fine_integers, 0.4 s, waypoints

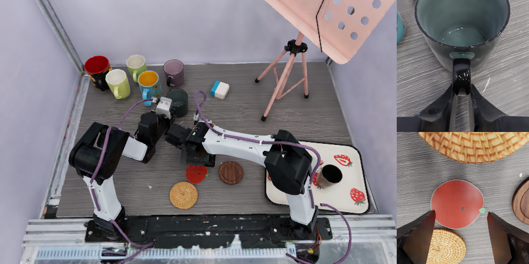R 223 28 60, 38 -4 -92, -13 -99 -1, 63. L 422 139 43, 88 -34 -32, -36 -93 0, 14. Camera -172 10 951, 50 2 -86, -1 -100 -2
22298,2758,6019,30571,-2064,6075,6316,42228,13851,4323,23475,-4399,16866,1421

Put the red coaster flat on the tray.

22478,2759,6969,30647,-2071,6018,8680,42242,13846,4354,23475,-4402,16866,3796
